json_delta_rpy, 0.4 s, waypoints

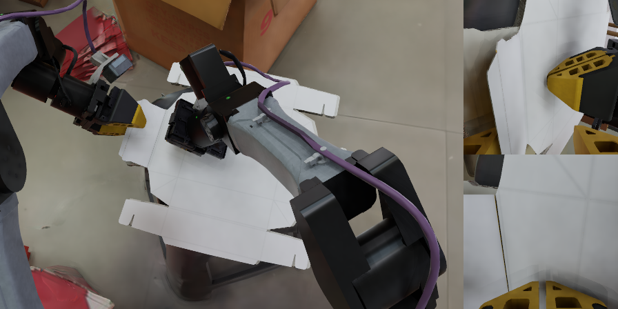R 387 128 11, 8 54 -84, -11 -83 -55, 0. L 396 204 38, -12 -82 -56, -6 -56 83, 40. Camera 118 7 700, 34 4 -94, 10 -99 0

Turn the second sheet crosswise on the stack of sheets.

{"right": {"position": {"x": -3.9, "y": -6.4, "z": -8.9}, "rotation": {"roll": -1.9, "pitch": 1.2, "yaw": -0.2}}, "left": {"position": {"x": -0.5, "y": 2.6, "z": -1.5}, "rotation": {"roll": 0.6, "pitch": 0.1, "yaw": 0.0}}}
